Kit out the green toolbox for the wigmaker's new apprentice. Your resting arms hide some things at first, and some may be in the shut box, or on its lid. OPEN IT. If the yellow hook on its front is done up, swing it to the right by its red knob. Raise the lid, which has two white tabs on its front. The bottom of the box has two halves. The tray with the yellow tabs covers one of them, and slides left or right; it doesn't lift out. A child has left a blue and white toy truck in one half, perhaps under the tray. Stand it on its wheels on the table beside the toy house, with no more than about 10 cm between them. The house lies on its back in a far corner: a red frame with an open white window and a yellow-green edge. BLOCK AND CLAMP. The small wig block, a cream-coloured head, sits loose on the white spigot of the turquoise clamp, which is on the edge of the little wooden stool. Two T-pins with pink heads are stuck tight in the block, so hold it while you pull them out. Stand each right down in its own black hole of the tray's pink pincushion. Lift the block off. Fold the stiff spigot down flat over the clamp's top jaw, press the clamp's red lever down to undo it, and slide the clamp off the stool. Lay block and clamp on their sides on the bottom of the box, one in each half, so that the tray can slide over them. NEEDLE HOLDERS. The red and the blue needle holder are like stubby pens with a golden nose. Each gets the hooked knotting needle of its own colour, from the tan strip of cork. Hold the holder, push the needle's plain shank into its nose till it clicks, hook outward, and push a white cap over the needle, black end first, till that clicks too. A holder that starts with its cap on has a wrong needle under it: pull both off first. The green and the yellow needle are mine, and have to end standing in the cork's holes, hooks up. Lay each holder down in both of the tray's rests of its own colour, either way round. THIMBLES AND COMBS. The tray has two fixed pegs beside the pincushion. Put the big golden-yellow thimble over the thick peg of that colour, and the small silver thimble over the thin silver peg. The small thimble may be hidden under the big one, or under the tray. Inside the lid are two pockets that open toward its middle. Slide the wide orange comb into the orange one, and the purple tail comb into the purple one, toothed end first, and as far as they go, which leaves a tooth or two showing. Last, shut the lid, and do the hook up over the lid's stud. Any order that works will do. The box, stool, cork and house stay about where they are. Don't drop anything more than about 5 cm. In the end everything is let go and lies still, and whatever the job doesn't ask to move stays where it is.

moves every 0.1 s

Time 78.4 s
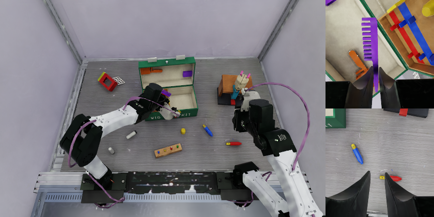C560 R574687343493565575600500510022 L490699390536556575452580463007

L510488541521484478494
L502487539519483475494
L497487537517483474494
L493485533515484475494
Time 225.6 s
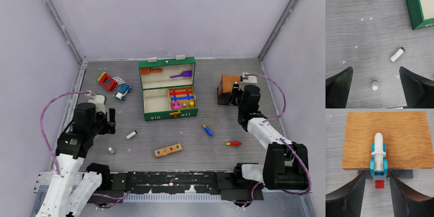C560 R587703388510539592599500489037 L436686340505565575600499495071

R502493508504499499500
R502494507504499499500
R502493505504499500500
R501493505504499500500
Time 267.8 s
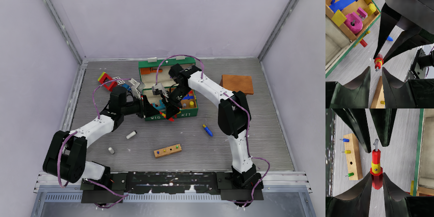C560 R500709357436566460487541590016 L488698360586534537550432446016

R498497502 L483482498504503501500
R498496502 L489492491502504502500
R497496502 L493498487502504502500
R497496502 L492500487503503502500
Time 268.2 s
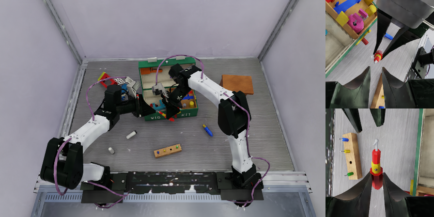C560 R500709357436566461487541590016 L485695359586535538551435444016

R497496502 L491503486503502502500
R497496501 L489508484502502503500
R498497501 L487513481502502504515
R499498501 L485515479502501506515
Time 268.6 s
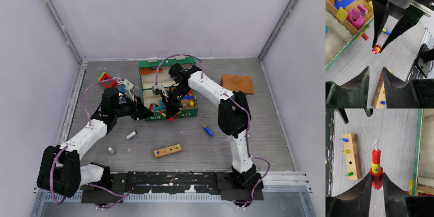C560 R500709358436566461487541590016 L482696355585535539552438441025

R499498501 L478520471505501509511
R499498500 L473525466507500512500
R499498500 L464535461510500518500
L458544460511500522500
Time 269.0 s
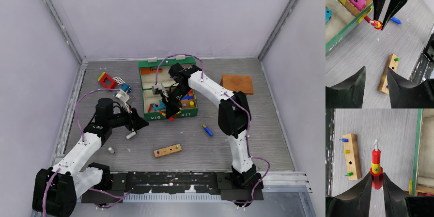C560 R500708358436566461487540591016 L475700345582539543558450436031

L452555466511502529500
L449563472511503534500
L451564490510506536500
L453563503509508537500
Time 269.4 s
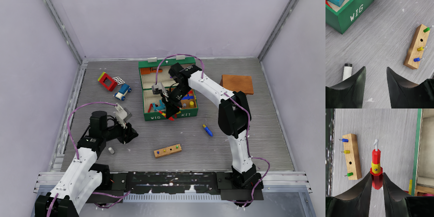C560 R500708358436566461487540591016 L462713339569553549567478429031

L462550512506509530500
L471539515505509524500
L481523512505507516500
L487511512506506511500
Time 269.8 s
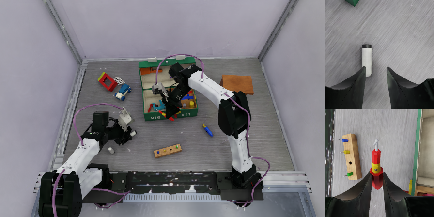C560 R500708358436566461487540591016 L454725341559568544565493424031

L492501512507504506500
L495499510505502504500
L496498508503501502500
L497497507
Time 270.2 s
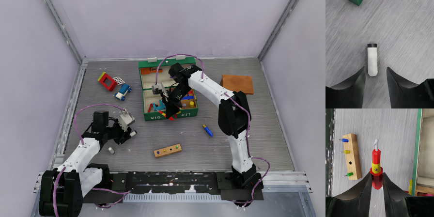C560 R500708358436566461487540591016 L452726342557568545563498423031

L498497506
L498497505
L499497505
L500496505
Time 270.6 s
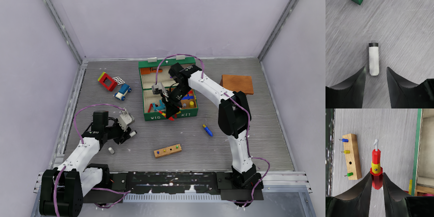C560 R500708358436566461487540591016 L452726343557569545563499423031

L500496504
L500497503
hold
hold
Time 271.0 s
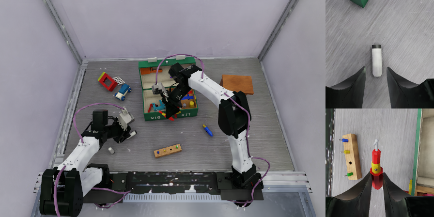C560 R500708358436566461487540591016 L452725344557568546563500423031

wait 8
L501507499
L502513499
L502519499
L501524496
L501525493
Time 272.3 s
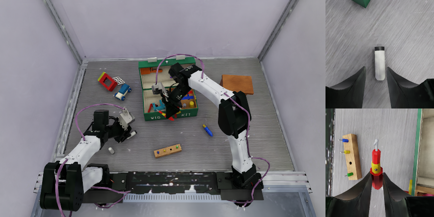C560 R500708358436566461487540591016 L452729345557568547563500423031

L501521493
L501516495
L501513494
L501512493
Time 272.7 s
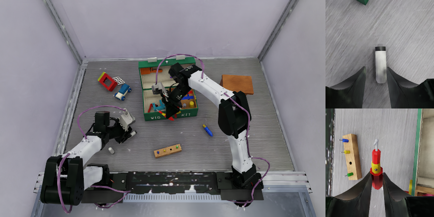C560 R500708358436566461487540591016 L452731346557567548563501423031

L501512491
L501512490497500500500
L501513488496500500500
L501513487496500500500
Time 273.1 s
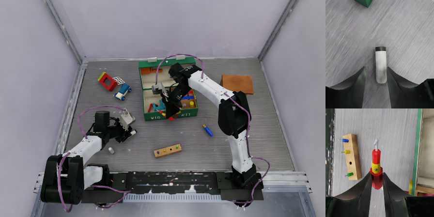C560 R500708358436566461487540591016 L452731347557566549563503423031

L500513487496500500500
L500512487495499500500
L498509490496499501500
L499503497
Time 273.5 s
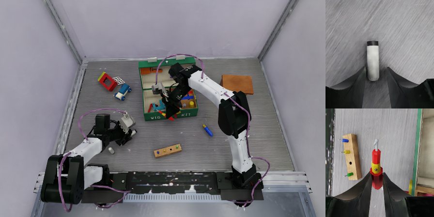C560 R500708358436566461487540591016 L452734344558567547563500422031

hold
hold
hold
hold
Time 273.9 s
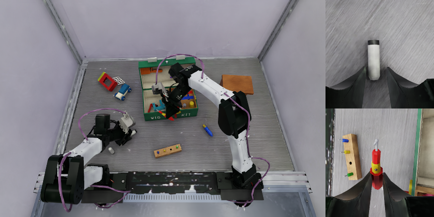C560 R500708358436566461487540591016 L452734344557568547564500423031

hold
hold
hold
L500499501500500500469
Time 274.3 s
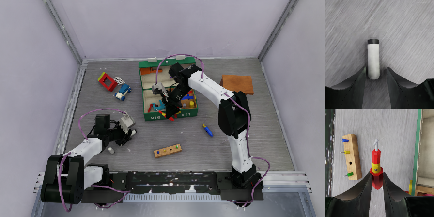C560 R500708358436566461487540591016 L452734344557568546564499423025

L500499501500500500469
L500498501500500500481
L500498501500500500485
L500498501500500500485
L500498501500500500485
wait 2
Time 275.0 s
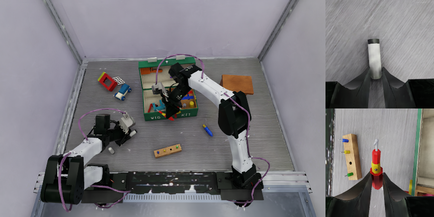C560 R500708358436566461487540591016 L452734344557568546564499423016

L501486501
L500473501
L501466502504504503490
L503466502507508506490
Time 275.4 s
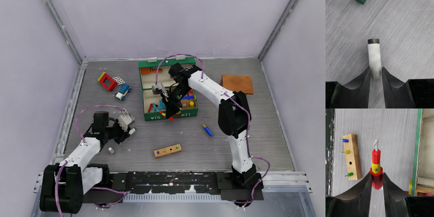C560 R500708358436566461487540591016 L452727344557567548563501423016

L504472498509514512490
L504475495511518516490
L505468500517525522490
L506460505522530526490
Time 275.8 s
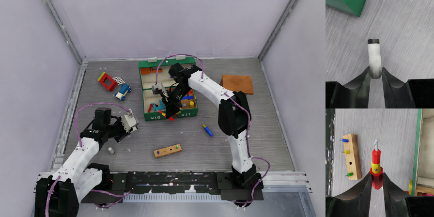C560 R500708358436566461487540591016 L454717344556570545547518414016

L510455512526535530490
L512455516528536532490
L515458520529537533490
L518461524530537533490
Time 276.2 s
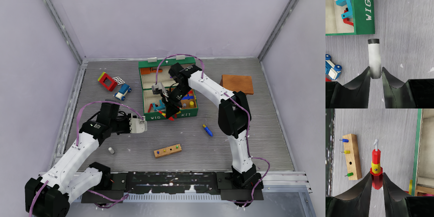C560 R500708358436566461487540591016 L461702348553572544505549413016

L524464528530537532490
L529464531530537531490
L529469528527531526490
L526472526524526521490
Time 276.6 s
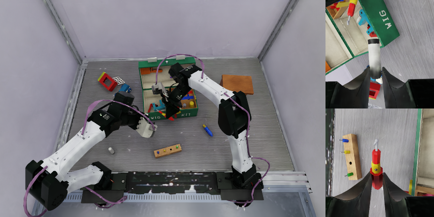C560 R500708358436566461487540591016 L471693354549576543462563433016

L520479521519519516490
L517483518516515513490
L516486515513512510490
L515487513512511508490
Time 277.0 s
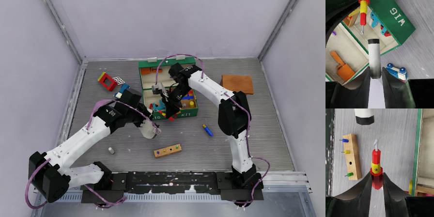C560 R500708358436566461487540591016 L476689358547576545444565448016

L514487513510509507490
L514487512510508506490
L511489511508506504490
L507492508506504502490
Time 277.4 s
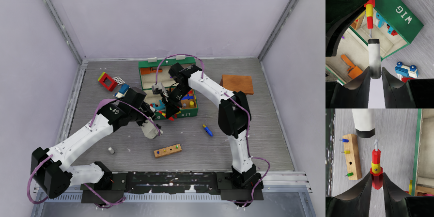C560 R500708358436566461487540591016 L479688359545577546437564455016

L504493508505502501490
L504492507505501500490
L504493507504501500490
L505493507504501499490
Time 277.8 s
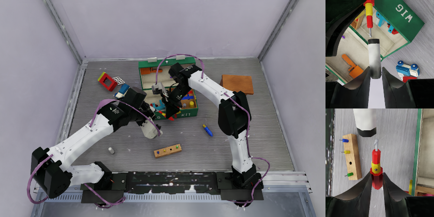C560 R500708358436566461487540591016 L479687360545576546436564457016

L505493506504501499490
L504495505503501499490
L504495504
L503496503
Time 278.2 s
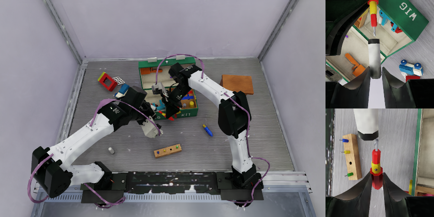C560 R500708358436566461487540591016 L479686361546575547436565459016

L502498502
hold
hold
hold
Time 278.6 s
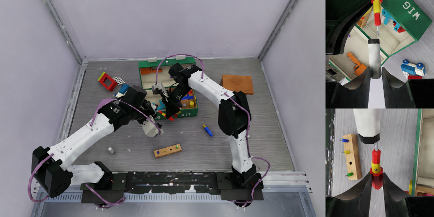C560 R500708358436566461487540591016 L480686361546575548436566460016

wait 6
L498504500499501500490
L496507501498502501490
L497508500
L500509499
L500508499
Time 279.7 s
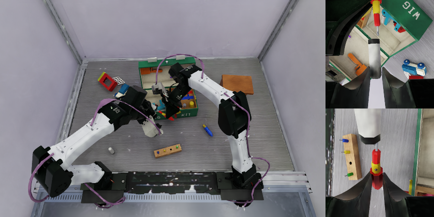C560 R500708358436566461487540591016 L480686362546575548435565461016

L499508499
L499507499
L499506498
L499506498
L499506499
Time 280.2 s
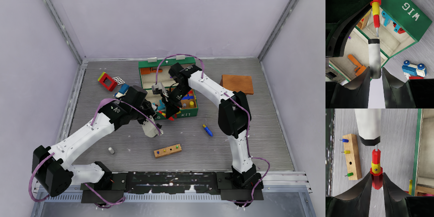C560 R500708358436566461487540591016 L480686361547575547435565461016

L498506499
L498506499
L499506498
L499503499
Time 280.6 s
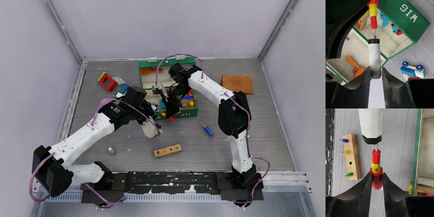C560 R500708358436566461487540591016 L480688361547576546435565460016

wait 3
L500501500501499501490
L500501500501498501490
hold
hold
